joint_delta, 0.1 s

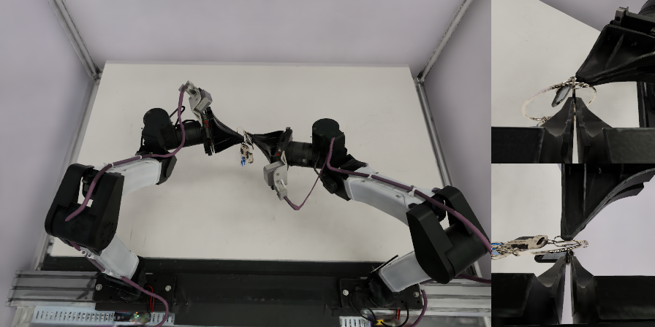R joints 32 86 45 27 -44 -81, 322 8 213, 23 96 -19, 34 10 93, 1. L joints -16 93 43 56 58 -27, 332 53 213, 26 -96 -2, -90 -25 36, 2. Camera -171 21 956, 50 1 -87, 2 -100 0

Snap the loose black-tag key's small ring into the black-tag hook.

R507501498506509501499 L500500500500500500498
